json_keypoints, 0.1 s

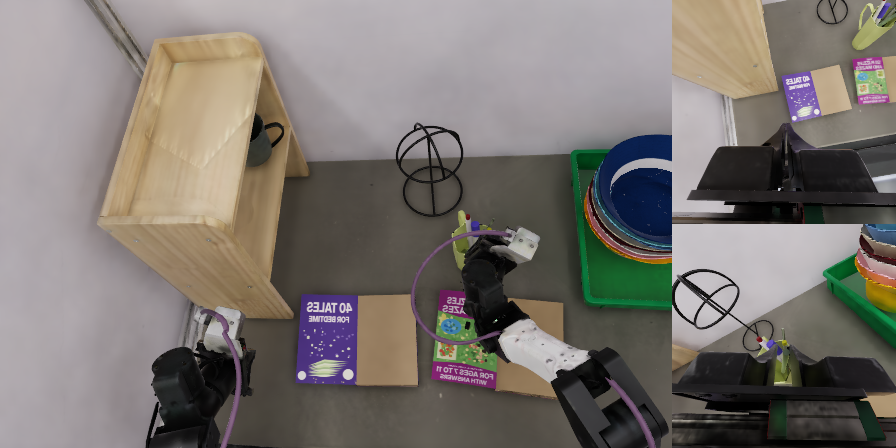R 496 -116 148, 95 -25 -16, -29 -88 -38, 20. L 207 310 278, 80 -13 -58, -16 -99 0, 0. Camera 2 -14 1154, 45 19 -87, 9 -98 -17
{"right": {"points": [381.2, -86.1, 168.2, 501.6, -98.6, 156.0, 490.0, -133.2, 140.9]}, "left": {"points": [110.2, 326.2, 347.3, 205.0, 300.3, 277.7, 208.3, 320.0, 277.7]}}

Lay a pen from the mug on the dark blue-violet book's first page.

{"right": {"points": [377.0, -88.2, 166.6, 497.3, -101.0, 153.8, 485.4, -136.0, 138.7]}, "left": {"points": [110.0, 326.1, 347.4, 205.0, 300.2, 278.0, 208.2, 320.0, 277.9]}}
